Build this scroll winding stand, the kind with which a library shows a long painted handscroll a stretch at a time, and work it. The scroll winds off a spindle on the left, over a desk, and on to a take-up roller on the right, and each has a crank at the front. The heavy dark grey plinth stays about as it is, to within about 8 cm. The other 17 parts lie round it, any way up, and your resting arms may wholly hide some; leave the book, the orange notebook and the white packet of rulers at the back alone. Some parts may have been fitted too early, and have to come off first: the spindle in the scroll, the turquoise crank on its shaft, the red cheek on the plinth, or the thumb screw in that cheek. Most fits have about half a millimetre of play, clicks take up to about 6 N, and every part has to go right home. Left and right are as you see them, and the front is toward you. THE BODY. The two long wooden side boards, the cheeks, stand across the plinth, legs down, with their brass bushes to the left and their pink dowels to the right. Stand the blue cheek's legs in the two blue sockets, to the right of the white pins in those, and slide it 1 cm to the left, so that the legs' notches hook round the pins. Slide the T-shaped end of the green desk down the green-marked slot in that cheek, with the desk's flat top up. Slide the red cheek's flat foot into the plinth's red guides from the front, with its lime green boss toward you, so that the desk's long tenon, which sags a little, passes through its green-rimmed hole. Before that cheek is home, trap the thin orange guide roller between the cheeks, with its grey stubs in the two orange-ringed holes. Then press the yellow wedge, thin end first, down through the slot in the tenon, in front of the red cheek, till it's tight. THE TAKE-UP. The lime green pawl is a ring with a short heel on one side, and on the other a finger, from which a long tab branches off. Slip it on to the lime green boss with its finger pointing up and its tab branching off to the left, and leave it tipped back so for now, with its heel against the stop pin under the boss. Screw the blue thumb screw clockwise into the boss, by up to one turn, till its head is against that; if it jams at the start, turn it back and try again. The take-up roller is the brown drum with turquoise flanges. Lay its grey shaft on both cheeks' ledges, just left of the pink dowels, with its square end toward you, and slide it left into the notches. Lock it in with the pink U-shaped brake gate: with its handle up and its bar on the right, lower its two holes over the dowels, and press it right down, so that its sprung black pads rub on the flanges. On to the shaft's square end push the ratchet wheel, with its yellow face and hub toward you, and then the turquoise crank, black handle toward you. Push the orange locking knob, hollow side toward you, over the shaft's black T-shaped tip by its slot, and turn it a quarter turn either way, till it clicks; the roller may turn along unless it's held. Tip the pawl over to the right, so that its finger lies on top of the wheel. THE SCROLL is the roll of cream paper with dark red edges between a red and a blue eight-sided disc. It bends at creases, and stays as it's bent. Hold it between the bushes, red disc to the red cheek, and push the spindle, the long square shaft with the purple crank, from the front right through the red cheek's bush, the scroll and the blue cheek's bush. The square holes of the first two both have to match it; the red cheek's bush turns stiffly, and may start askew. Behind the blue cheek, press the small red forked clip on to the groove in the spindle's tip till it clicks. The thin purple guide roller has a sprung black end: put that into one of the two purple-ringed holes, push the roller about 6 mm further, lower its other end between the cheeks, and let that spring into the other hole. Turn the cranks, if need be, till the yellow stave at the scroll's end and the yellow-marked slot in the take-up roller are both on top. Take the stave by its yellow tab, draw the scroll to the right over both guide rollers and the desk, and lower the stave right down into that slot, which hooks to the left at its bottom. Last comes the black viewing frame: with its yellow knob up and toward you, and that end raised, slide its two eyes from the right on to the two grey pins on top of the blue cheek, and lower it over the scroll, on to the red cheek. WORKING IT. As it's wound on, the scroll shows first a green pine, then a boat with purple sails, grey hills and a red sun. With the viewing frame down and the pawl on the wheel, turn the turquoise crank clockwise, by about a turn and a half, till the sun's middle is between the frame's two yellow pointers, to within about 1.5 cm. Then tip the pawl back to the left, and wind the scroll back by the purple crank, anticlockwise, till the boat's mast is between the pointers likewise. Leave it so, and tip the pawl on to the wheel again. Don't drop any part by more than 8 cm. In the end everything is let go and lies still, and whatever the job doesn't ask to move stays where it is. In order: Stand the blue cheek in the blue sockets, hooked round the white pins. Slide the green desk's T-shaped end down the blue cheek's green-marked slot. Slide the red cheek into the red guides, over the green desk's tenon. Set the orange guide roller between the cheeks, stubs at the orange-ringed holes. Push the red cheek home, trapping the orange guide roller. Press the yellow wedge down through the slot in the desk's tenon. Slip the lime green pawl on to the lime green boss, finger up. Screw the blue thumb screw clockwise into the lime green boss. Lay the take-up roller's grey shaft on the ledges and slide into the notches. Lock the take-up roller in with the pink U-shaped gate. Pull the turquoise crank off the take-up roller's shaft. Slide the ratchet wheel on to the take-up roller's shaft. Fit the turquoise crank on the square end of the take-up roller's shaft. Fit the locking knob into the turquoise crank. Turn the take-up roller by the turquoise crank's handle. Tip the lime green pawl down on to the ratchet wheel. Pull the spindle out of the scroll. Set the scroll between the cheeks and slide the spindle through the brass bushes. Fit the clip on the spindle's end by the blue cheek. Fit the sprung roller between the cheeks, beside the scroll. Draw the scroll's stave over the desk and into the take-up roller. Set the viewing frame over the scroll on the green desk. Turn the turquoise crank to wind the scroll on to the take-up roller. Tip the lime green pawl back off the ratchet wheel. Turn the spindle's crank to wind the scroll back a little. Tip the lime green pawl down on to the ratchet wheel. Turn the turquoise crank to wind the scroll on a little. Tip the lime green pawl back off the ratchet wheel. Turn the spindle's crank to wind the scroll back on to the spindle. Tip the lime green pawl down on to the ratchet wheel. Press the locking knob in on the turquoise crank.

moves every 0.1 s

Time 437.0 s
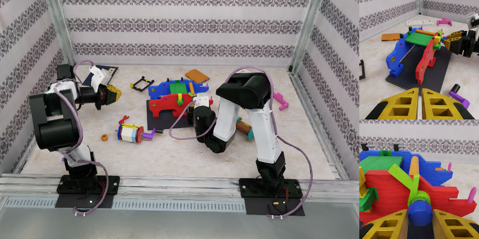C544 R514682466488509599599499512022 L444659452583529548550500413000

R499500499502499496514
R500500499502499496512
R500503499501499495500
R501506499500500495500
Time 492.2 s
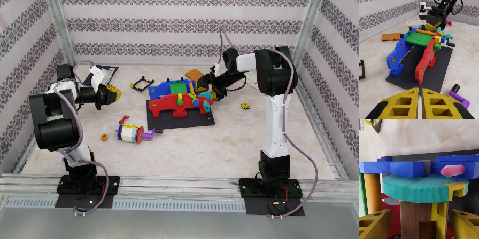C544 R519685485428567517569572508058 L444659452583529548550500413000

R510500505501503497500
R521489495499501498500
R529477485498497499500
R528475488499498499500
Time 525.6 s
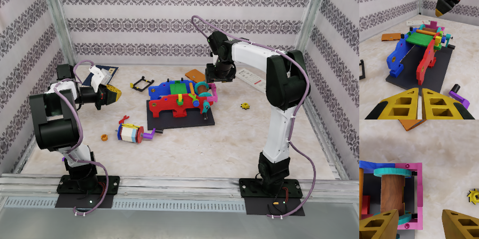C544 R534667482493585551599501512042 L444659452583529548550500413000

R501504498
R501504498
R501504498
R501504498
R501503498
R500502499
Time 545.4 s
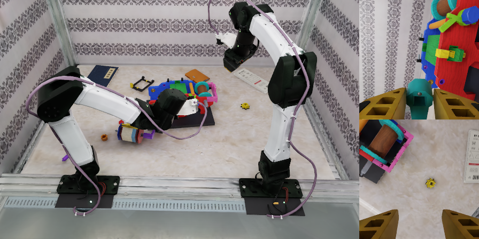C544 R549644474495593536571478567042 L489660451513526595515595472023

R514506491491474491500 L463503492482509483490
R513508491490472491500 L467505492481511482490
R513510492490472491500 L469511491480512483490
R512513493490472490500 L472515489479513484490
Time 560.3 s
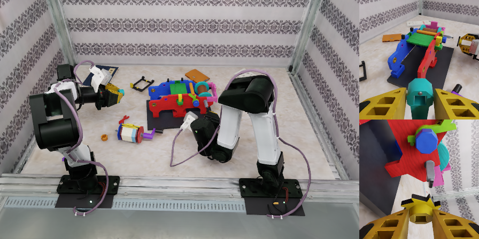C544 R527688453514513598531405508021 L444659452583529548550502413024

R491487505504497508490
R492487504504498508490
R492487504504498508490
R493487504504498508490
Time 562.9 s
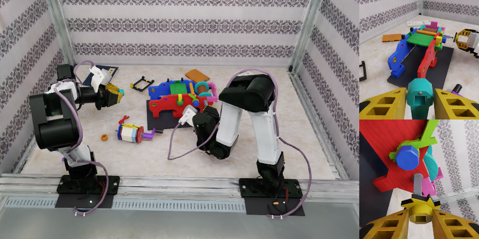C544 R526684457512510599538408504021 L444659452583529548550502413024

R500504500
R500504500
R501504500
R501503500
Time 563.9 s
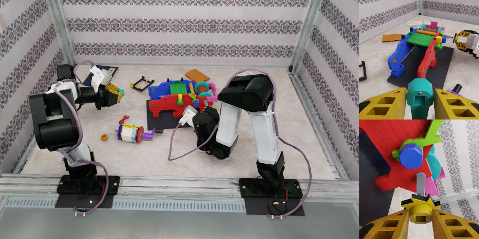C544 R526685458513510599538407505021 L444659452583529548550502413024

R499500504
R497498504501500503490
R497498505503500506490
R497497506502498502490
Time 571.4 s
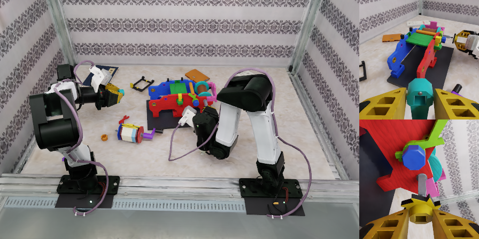C544 R525685458511510599536407505021 L444659452583529548550502413024

hold
hold
hold
R500500500501500499490
R500500499
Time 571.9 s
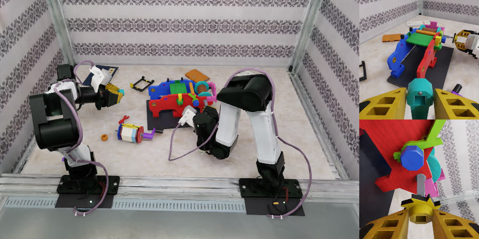C544 R525685458511510599536407505021 L444659452583529548550502413024

hold
hold
hold
hold
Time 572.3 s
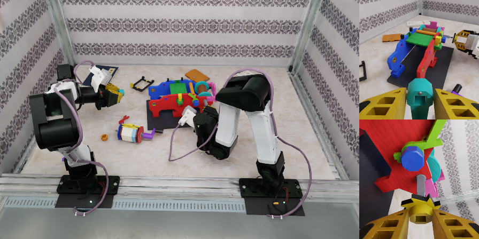C544 R525684458511509599536407504021 L444659452583529548550502413024

hold
hold
R502501499
R502501499
R502501499
R502501499
R502501499
R502501499
R502501499
R502501500
R502501500
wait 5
R500500501
R499499503
R499499503
R498499504
R497499506501500503490
R497499507503499506490
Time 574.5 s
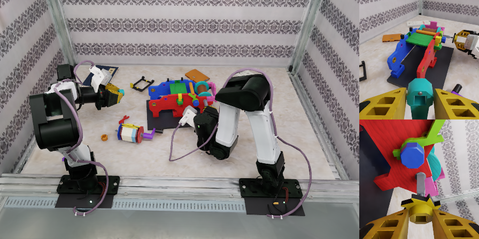C544 R526685459512509599535407504021 L444659452583529548550502413024

R495498508502497502490
R493494508501495498490
R492492507499496498490
R491492507498498500490
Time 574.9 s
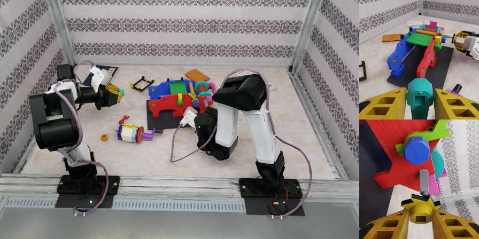C544 R527686459513509599533406504021 L444659452583529548550502413024

R491492507499500505490
R491493507501501510490
R490493507503499508490
R491493507505497504490
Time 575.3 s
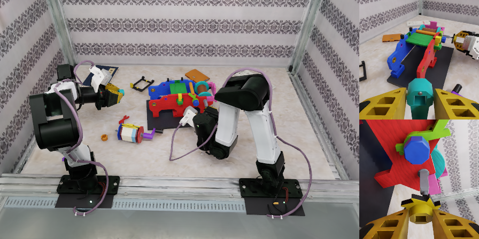C544 R527686459514510598534406504021 L444659452583529548550502413024

R491492507503497503490
R491492507501497503490
R492492507500497503490
R492492507500497502490
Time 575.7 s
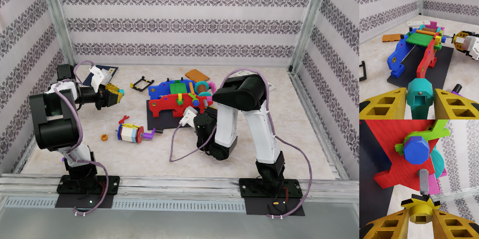C544 R527686459514509599534406503021 L444659452583529548550502413024

R492492507500497503490
R492492507500497503490
R492492507500497503490
R492492507501497503490
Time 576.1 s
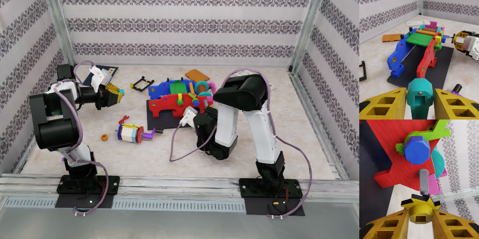C544 R527686459514509599533406504021 L444659452583529548550502413024

R492493506501497504490
R492493506501497504490
R492493506501497504490
R494494503501498504490
R495496500501498503490
R496497498501498503490
R497497498501499503490
R498498495
R499499493501499502490
R501500492
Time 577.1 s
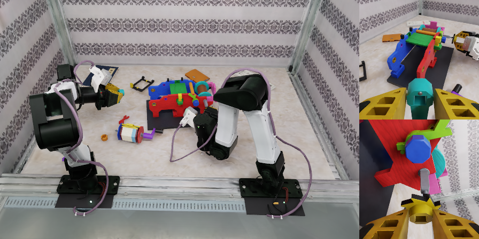C544 R527686459514510599532405504021 L444659452583529548550502413024

R502500491501500501490
R501499493
R501499494
R501498496
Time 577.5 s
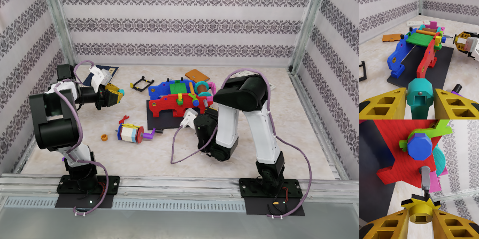C544 R527686458514509599532405505021 L444659452583529548550502413024

R501499496
R501499496
R501499496
R501499497
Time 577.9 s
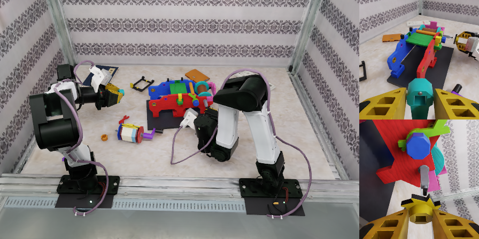C544 R527686457514509599533406504021 L444659452583529548550502413024

R500500498
hold
hold
hold
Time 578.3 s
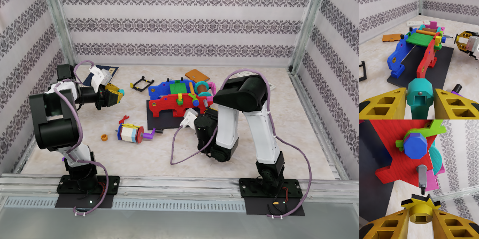C544 R527686457514508599534406503021 L444659452583529548550502413024

hold
R497498500499499501490
R494494499500497501490
R494494499
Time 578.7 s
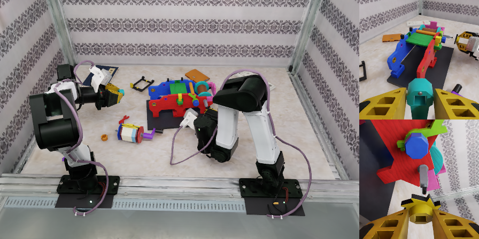C544 R527686456514509599534406503021 L444659452583529548550502413024

R495494500
R496494501
R496494501
R496494501
R496494501
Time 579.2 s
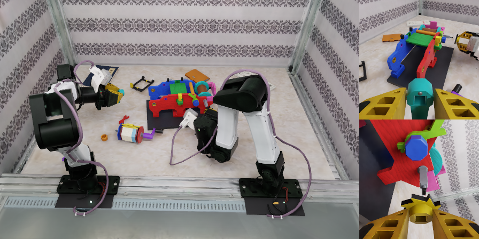C544 R527686456513508599535406503021 L444659452583529548550502413024

R497495501
R497497501
R497500501
R498501500
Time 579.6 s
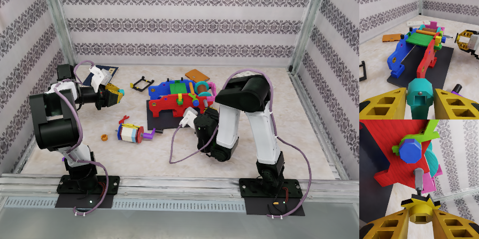C544 R527684456513508599535407503021 L444659452583529548550502413024

hold
hold
hold
hold
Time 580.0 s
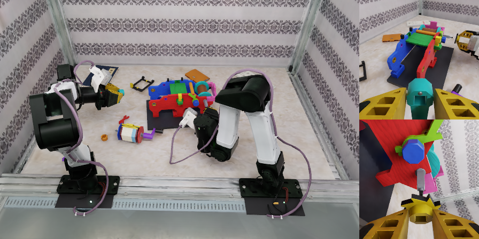C544 R526685456512509599534406504021 L444659452583529548550502413024

hold
R500499503
R500499506
R500499509
R499499508
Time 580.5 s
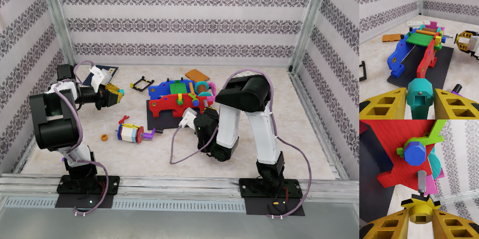C544 R526685457511509599533406505021 L444659452583529548550502413024

R500499507
R499499505
R500499504
R500499504
R500499504
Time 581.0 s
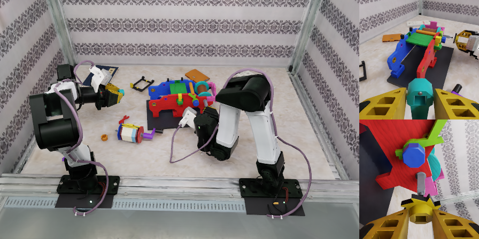C544 R526684458511509599534406505021 L444659452583529548550502413024

R500499504
R501501502
hold
hold
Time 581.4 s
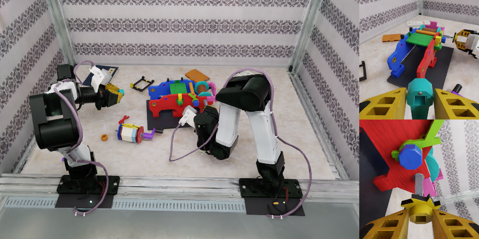C544 R526684458512508599534406504021 L444659452583529548550502413024

hold
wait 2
R500501501
R500501503
R499500503
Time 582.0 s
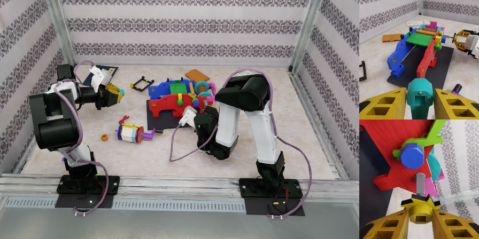C544 R526685459512509599534406504021 L444659452583529548550502413024

R499500503
R497499504502500503490
R497499505503500505490
R498499506501499501490
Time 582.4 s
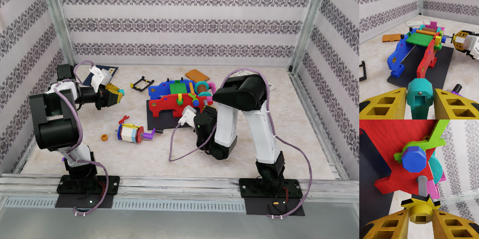C544 R525685460511508599536407503021 L444659452583529548550502413024

R499497506500497496490
R500497504498499495490
R499497502497501496490
R499497500498503502490
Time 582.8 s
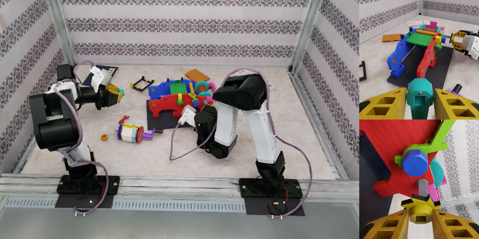C544 R525685461510508599533406505021 L444659452583529548550502413024

R499498500499504506490
R500498499502502504490
R502498499504500500490
R502498499502500499490
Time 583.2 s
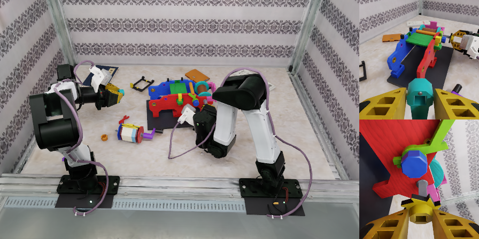C544 R525685462512508599535406503021 L444659452583529548550502413024

R501497498500500500490
R501497498
R501498498
R501498498
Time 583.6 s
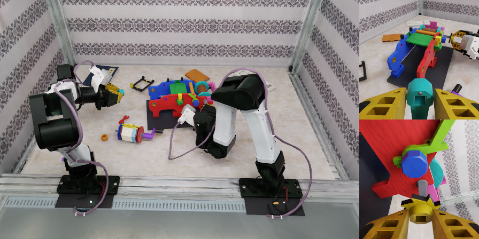C544 R525685462512507599535406503021 L444659452583529548550502413024

R501498498
R501497498
R501498498
R501498498
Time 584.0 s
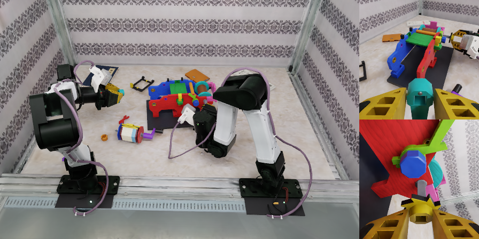C544 R525685462512508599534406504021 L444659452583529548550502413024

R501499499
hold
hold
hold
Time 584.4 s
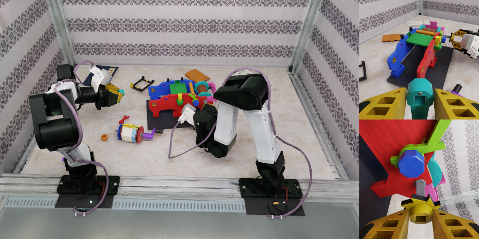C544 R525684461512508599535406504021 L444659452583529548550502413024

hold
R499500504501500502490
R498500508502500505490
R497499511501498501490
R496498514500497496490
R495498515499499496490
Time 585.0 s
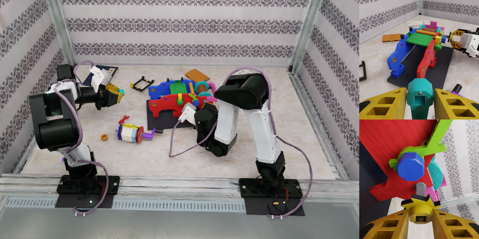C544 R525684463510509599536407504021 L444659452583529548550502413024

R495498515497501496490
R495499515498503500490
R495499514500504504490
R496499511501503506490
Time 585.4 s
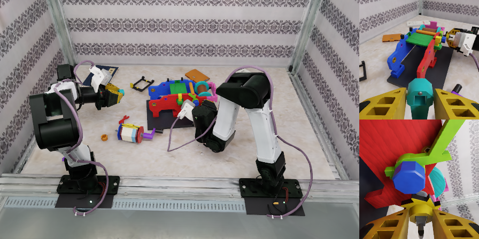C544 R524684467512510599535407505021 L444659452583529548550502413024

R496499511503501503490
R496499512505499499490
R495499512505498498490
R496499509503497496490
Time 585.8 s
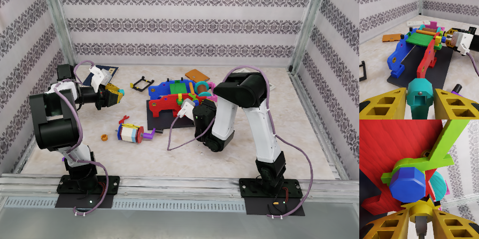C544 R524684469512508599536407504021 L444659452583529548550502413024

R496498506500496494490
R497498505498499499490
R497498504497501504490
R497499503499501503490
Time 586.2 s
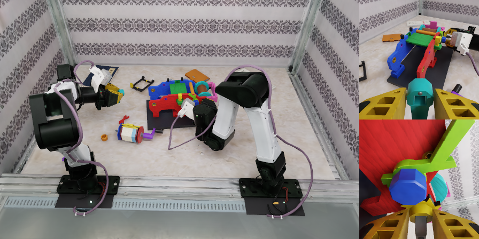C544 R524684469511510599535407506021 L444659452583529548550502413024

R497499503502501500490
R496499504
R497499504
R497499504
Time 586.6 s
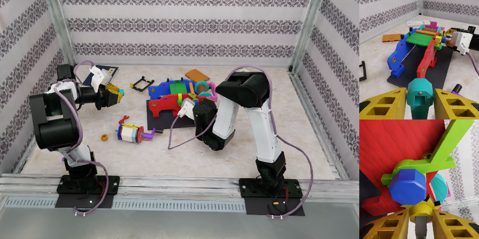C544 R524684469511510599535407506021 L444659452583529548550502413024

R497499504
R497499504
R497499504
R497498503
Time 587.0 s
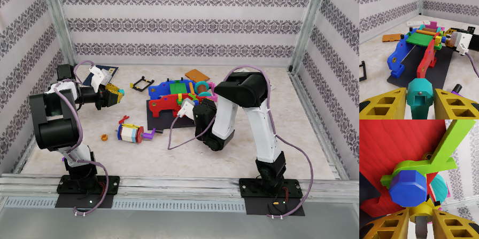C544 R524684470511509599535406505021 L444659452583529548550502413024

R497498502
R497499502
R497499502
R498498502
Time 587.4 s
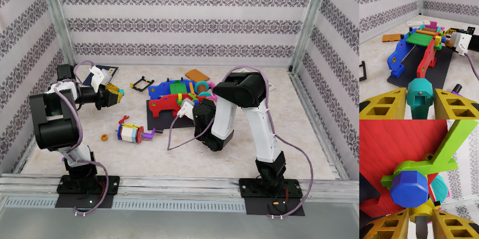C544 R524684470512508599534406504021 L444659452583529548550502413024

R498499502
R498499502
R499500501500500501536
R501501500500500502536
R501500499500500502529
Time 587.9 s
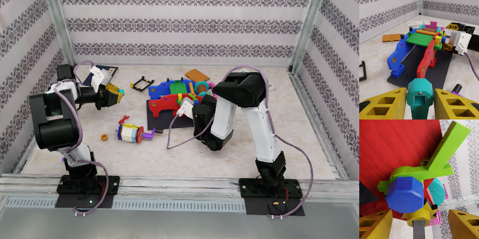C544 R523683470512507599535406503055 L444659452583529548550502413024

R502502497
R507504488498503500500
R510504481498505500500
R514505476498507500500
